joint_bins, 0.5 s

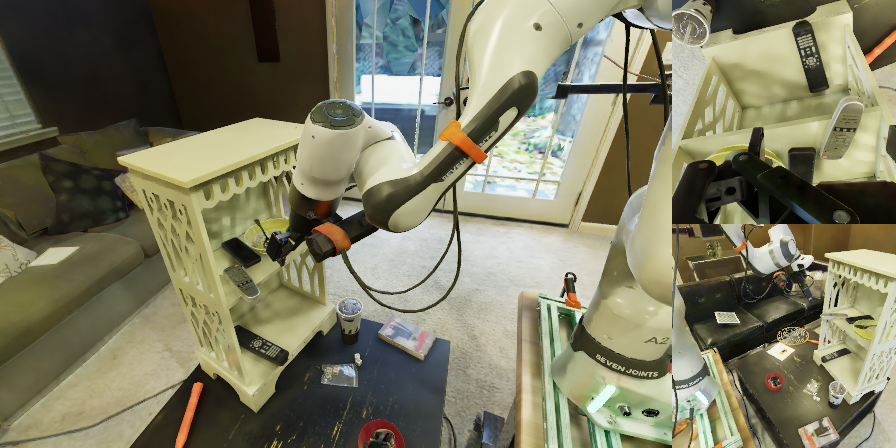R joints -8 2 20 -133 -37 152 65, 585 99 560, 40 -18 -90, 39 92 -1, 85. Camera 250 559 968, 40 -76 -52, -90 -44 -4

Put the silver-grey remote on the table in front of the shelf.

139 165 123 159 85 124 169 255
